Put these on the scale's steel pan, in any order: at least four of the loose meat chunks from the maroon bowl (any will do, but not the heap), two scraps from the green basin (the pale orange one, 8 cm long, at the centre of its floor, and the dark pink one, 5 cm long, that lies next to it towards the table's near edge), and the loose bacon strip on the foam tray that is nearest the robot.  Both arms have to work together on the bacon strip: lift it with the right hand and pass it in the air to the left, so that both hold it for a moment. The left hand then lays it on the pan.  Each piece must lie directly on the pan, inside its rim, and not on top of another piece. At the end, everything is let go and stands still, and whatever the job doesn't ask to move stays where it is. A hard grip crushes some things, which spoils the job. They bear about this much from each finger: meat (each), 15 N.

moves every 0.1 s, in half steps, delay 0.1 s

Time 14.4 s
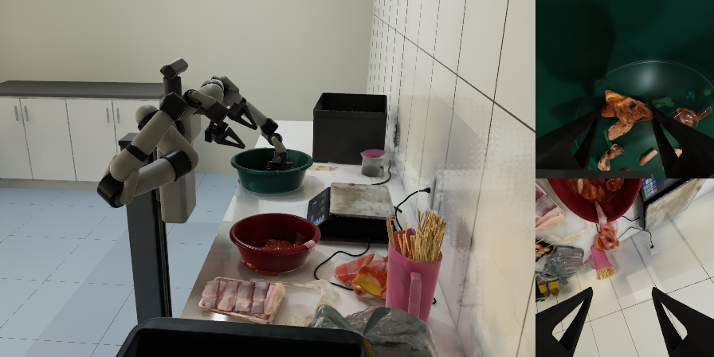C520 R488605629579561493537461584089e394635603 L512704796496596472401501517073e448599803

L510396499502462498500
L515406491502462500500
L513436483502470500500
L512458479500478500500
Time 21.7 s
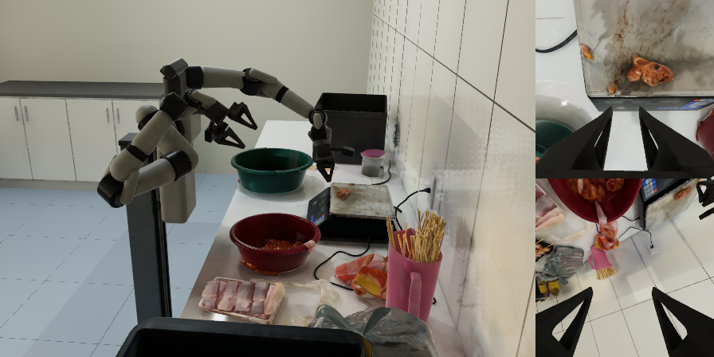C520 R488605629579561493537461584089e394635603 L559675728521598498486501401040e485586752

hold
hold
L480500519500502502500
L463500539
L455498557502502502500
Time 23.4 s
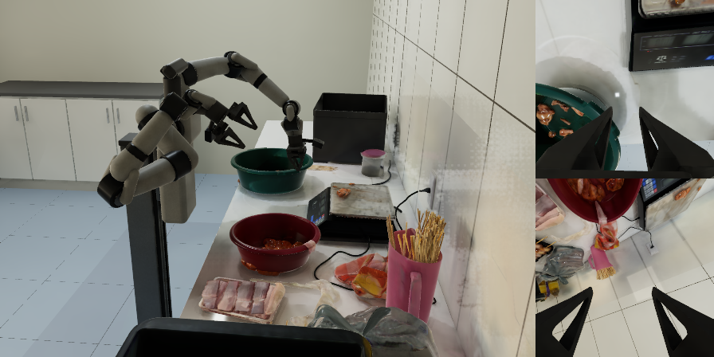C520 R488605629579561493537461584089e394635603 L531674759514599499481502402040e465573774

L459498541500504502500
L449498556500504504500
L466498546
L465498539500502502500
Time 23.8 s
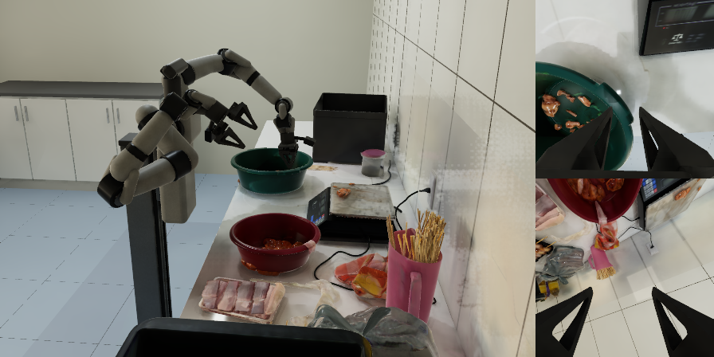C520 R488605629579561493537461584089e394635603 L523674768513599499479502402040e458571779

L457500543500504504500
L448500554502504504500e451502536
L465500543e461508533
L467506538498502502500
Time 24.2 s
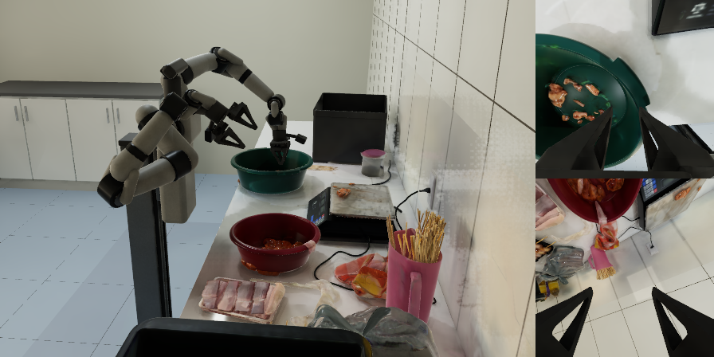C520 R488605629579561493537461584089e394635603 L515674777511599500476503403040e451570784

L454518545500504504500
L444520552500502506500
L463512539
L473516532500502502500e474516522
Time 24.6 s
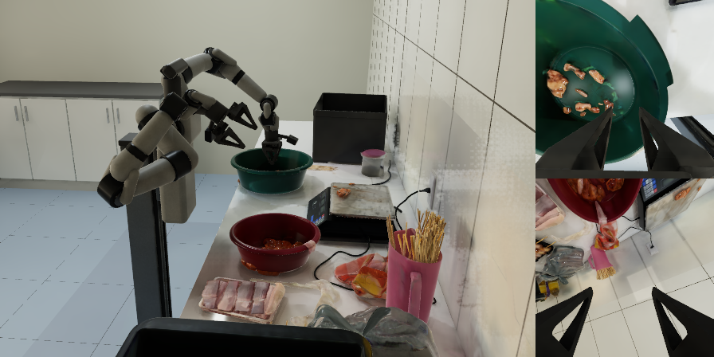C520 R488605629579561493537461584089e394635603 L507677785507600500475502403040e445571787

L467530536500506502500e476520524
L446546546499502508500
L453540536499500508500
L474538526500502502500
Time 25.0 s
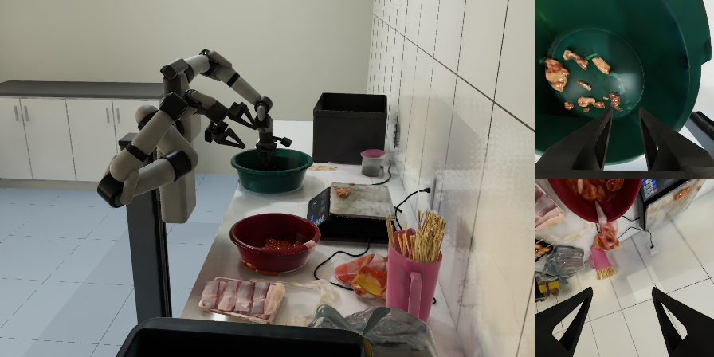C520 R488605629579561493537461584089e394635603 L499682794505600501473502404040e440574791

L478548528500504502500
L463560533500504506500e505528516
L468546526500504506500e501524516
L477540516
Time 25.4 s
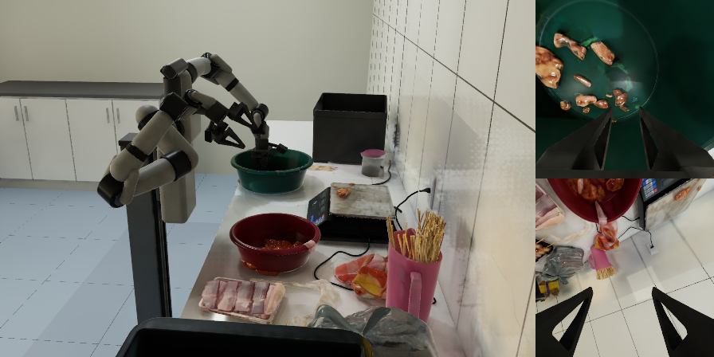C520 R488605629579561493537461584089e394635603 L495691800504600502470503405040e441577793

L481540511
L485538513500502504500
L485532513
L490526505
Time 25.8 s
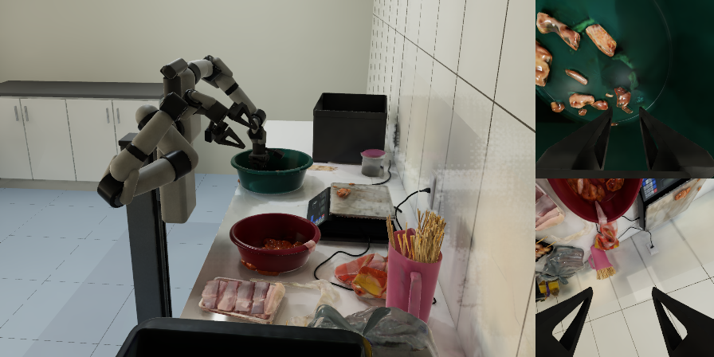C520 R488605629579561493537461584089e394635603 L492696803503600502471502404040e442580794

L490522503
L490520505500504502500
L492518505
L492518503
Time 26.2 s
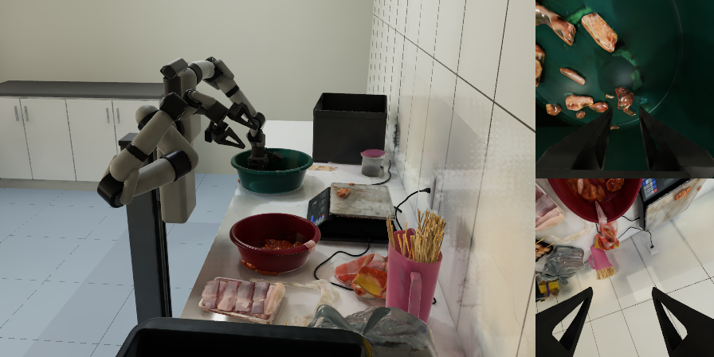C520 R488605629579561493537461584089e394635603 L491700804502600502470503405040e444581794

L492518503
L492514501
L494510500
L498506500
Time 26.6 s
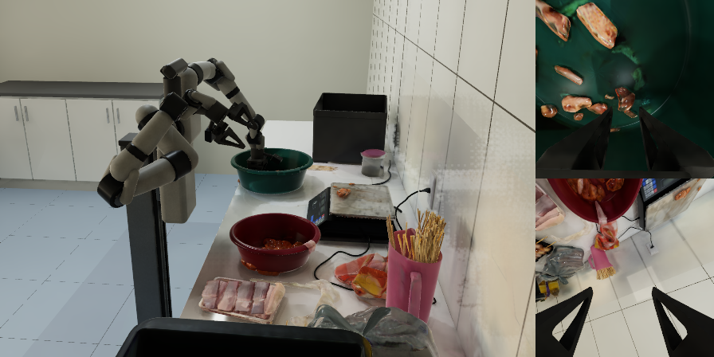C520 R488605629579561493537461584089e394635603 L490702805502600502469502405040e444582795

L496504500
L496504500e496508506
L496504500
L496502498
L496502500
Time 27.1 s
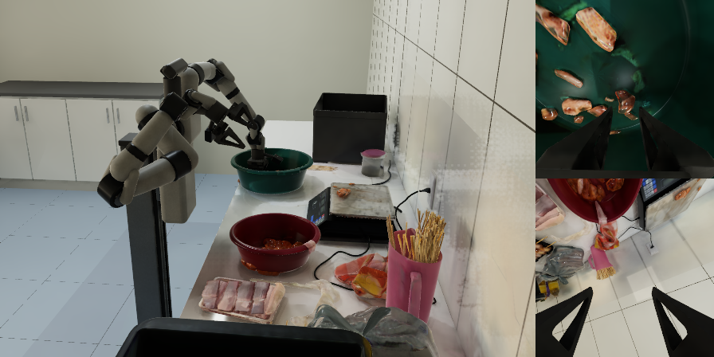C520 R488605629579561493537461584089e394635603 L491703805503600501468502405040e444583795

hold
hold
hold
hold
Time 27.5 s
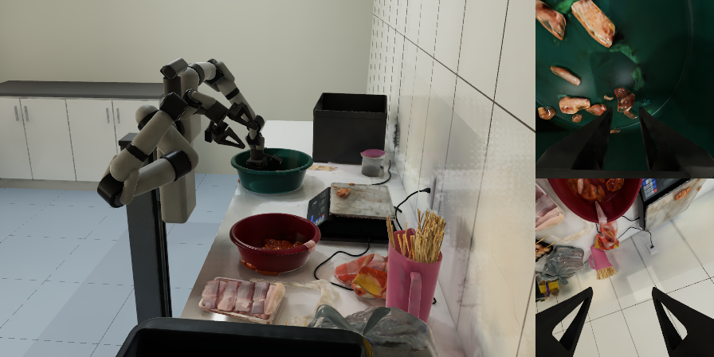C520 R488605629579561493537461584089e394635603 L490703805502600502468502405040e444583795

hold
hold
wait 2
L500506500
L500512500
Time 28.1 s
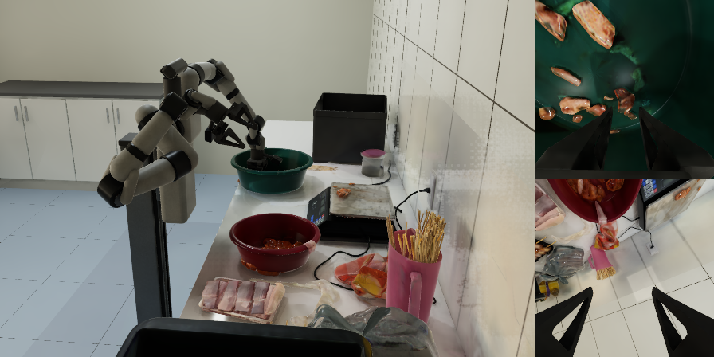C520 R488605629579561493537461584089e394635603 L490703805502600501468502405040e444583795

L502512500
L506512502
L512512501
L508512501
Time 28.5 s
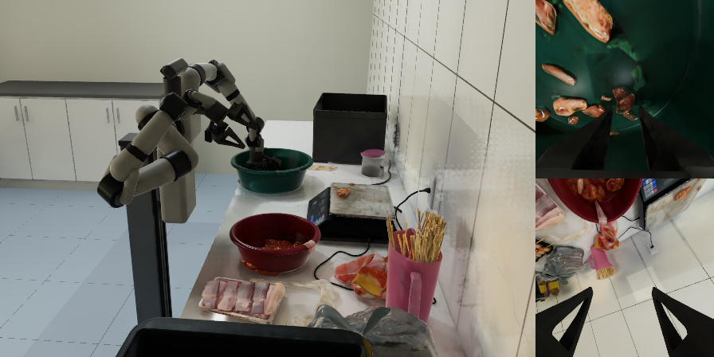C520 R488605629579561493537461584089e394635603 L489706805501600501468501405040e445584795

L506512500
L508514501
L508512501
L508510501
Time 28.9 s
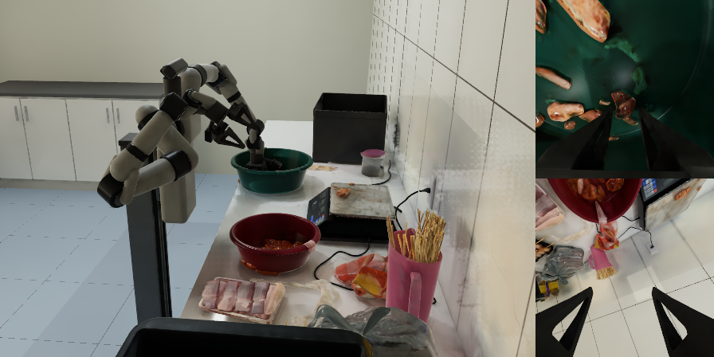C520 R488605629579561493537461584089e394635603 L489708805500600501468501405040e447586795

L508508503
L508504501502500498495
L508502501502500498495
L508500501502498498494
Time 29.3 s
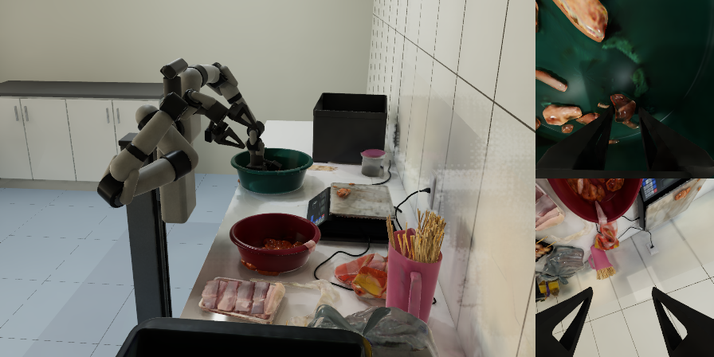C520 R488605629579561493537461584089e394635603 L489710805500600501468501405037e448587795

L506500502500498498494
L506500502500500498494
L506500502502500500494
L504500500500500500495
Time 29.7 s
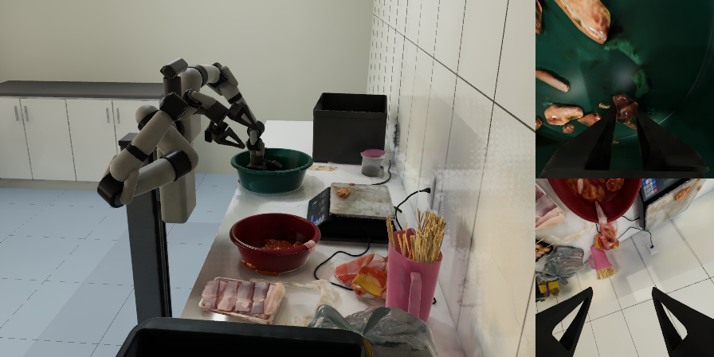C520 R488605629579561493537461584089e394635603 L489710805500600501468501405028e448587795

hold
hold
hold
hold
hold
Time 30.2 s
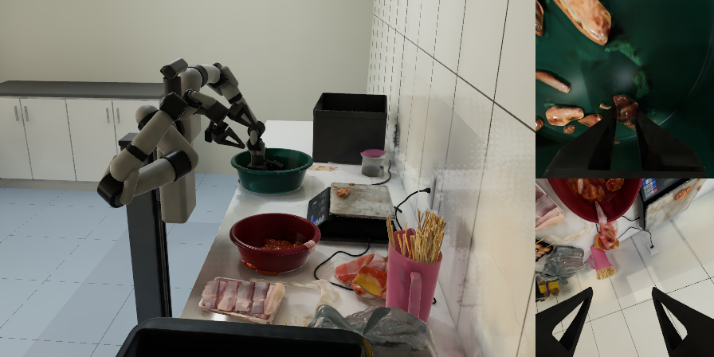C520 R488605629579561493537461584089e394635603 L490710805500600502468502405026e449587795

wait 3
L502476498
L502452496500502500500
L519422485502516496500
L532404480504528496500
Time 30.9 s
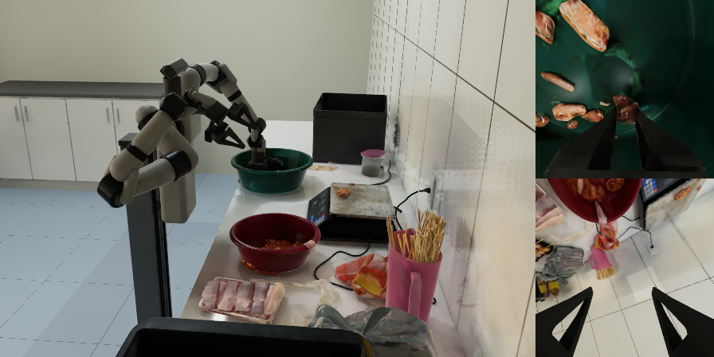C520 R488605629579561493537461584089e394635603 L491704803501600501466501406026e446584795

L547400468502532496500
L555402462502534494500
L545430465502528496500
L537454469502522496500
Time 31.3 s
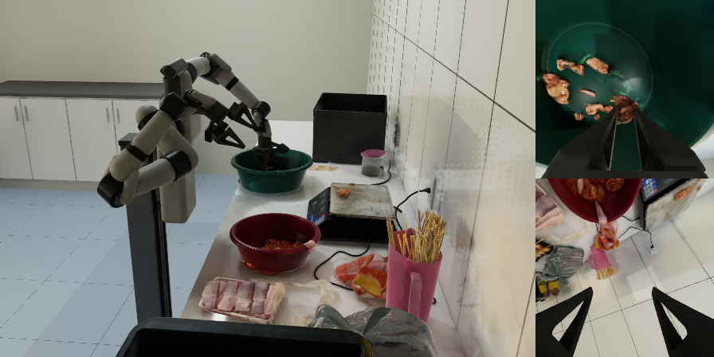C520 R488605629579561493537461584089e394635603 L499685797504600502446504416026e440576793

L517480483502512500500
L504492494
L498498502
L500498504
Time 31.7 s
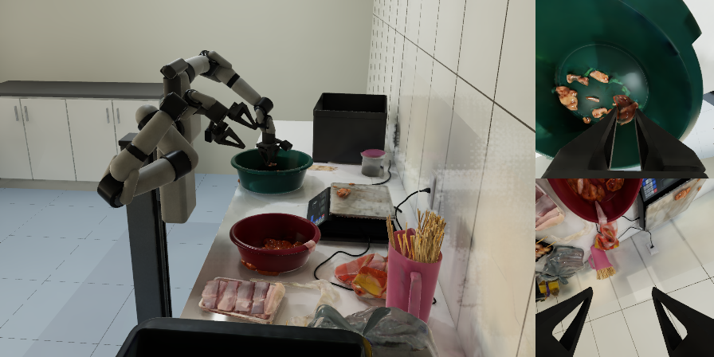C520 R488605629579561493537461584089e394635603 L502682793504600502440504420026e440574792

L500498504
L500498504
hold
hold
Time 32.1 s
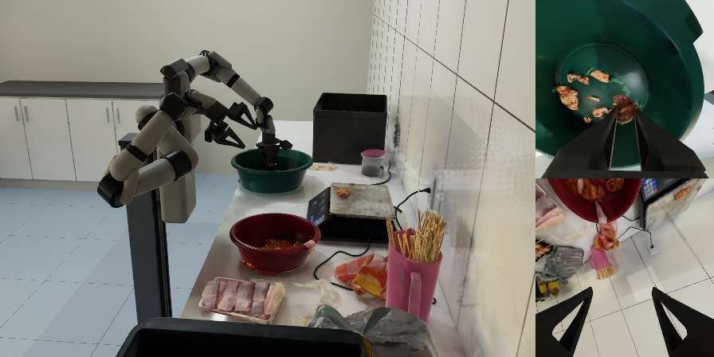C520 R488605629579561493537461584089e394635603 L502682794504600502440504420026e440574792

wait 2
L517488485502510498500
L534478471502520498500
L550474454500526496500
L558476448500526496500
L558480448500526498500
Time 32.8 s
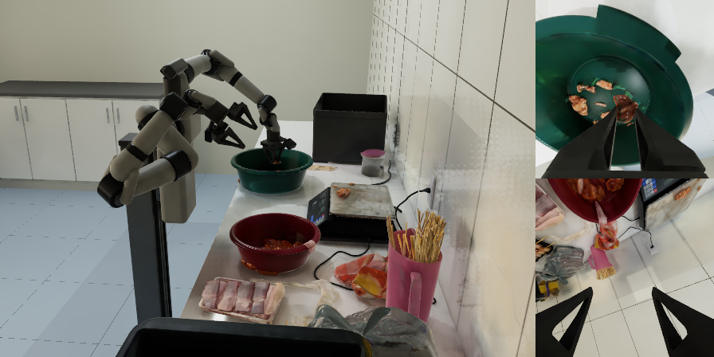C520 R488605629579561493537461584089e394635603 L509678789505600504431506428026e443573790

L560486447500524498500
L560488449500522496500
L560492447500522496500
L535498467500514498500
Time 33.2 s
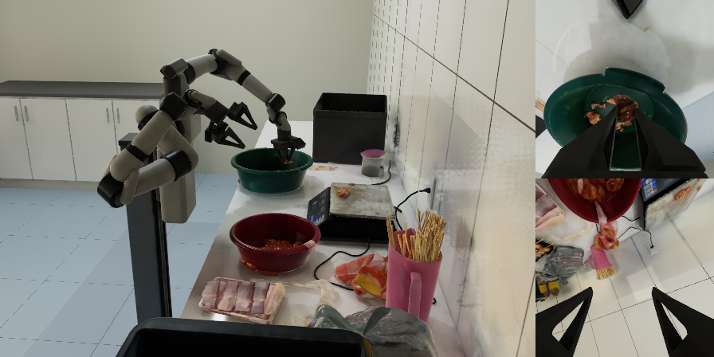C520 R488605629579561493537461584089e394635603 L520674779508600504420508440026e451572786

L535504465500514500500
L543506459500516500500
L559502444498520498500
L535502459498514500500
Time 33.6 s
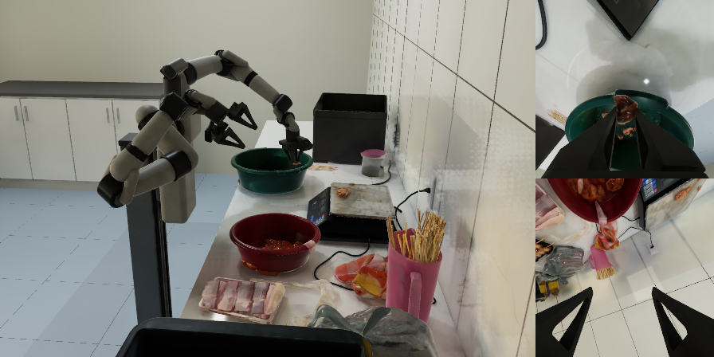C520 R488605629579561493537461584089e394635603 L529673772509599504415510449026e457573782

L533506466500514500500
L543508459500518500500e535518487
L556506446500524498500e542522479
L531508458498516500500
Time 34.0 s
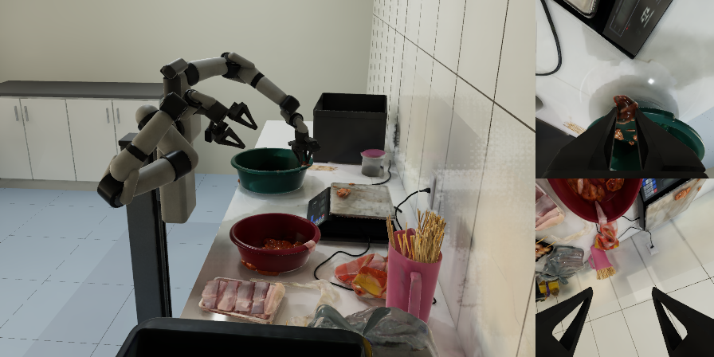C520 R488605629579561493537461584089e394635603 L538673765511599504410512459026e464575779

L529512466500514502500
L543508461500518500500
L559504444498524498500
L534506454498516500500
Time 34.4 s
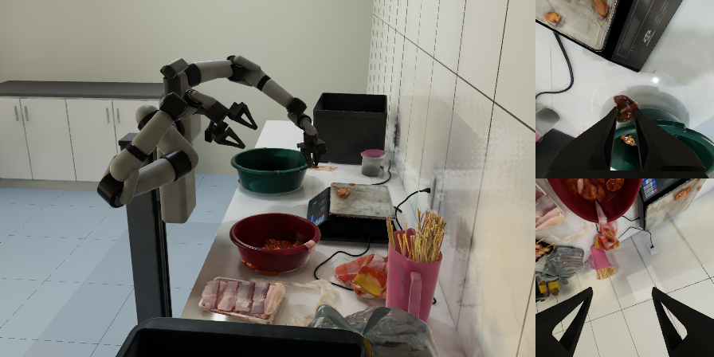C520 R488605629579561493537461584089e394635603 L545673760512599504406512468026e469577775

L531510464500512500500
L541510459500514500500
L554506446498518500500
L532506454498514502500
